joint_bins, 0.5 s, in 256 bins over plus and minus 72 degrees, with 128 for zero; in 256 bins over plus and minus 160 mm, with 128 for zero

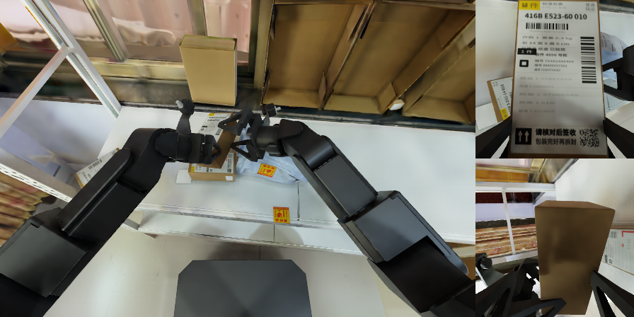R joints -19 12 35 -90 -97 -25 40, 542 44 205, 32 88 -35, -11 -34 -94, 81. L joints 14 -26 -34 106 50 21 -62, 512 103 183, 39 -48 -78, -32 -87 38, 71. Torso joints 14. Base. Camera 218 24 651, 50 0 -87, -1 -100 0

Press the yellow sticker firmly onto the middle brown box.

123 150 142 100 139 83 138 212 137 120 128 117 136 97 134 140 128 128 128 128
